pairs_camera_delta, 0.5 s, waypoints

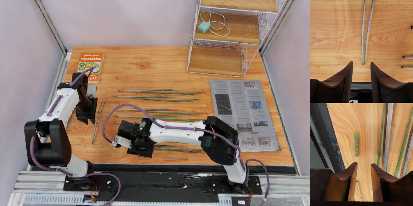R -31 212 945, -16 49 86, 14 -85 51, 21. L -290 80 981, 1 39 92, 100 1 -2, 23. Camera 960, -2 -50 -86

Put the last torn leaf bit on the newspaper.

R: position x=-23 y=+8 z=-2 rotation rx=+0.9 ry=-1.9 rz=-0.3 grip=+1 | L: position x=+1 y=-10 z=-13 rotation rx=+1.4 ry=+0.1 rz=+0.0 grip=+1
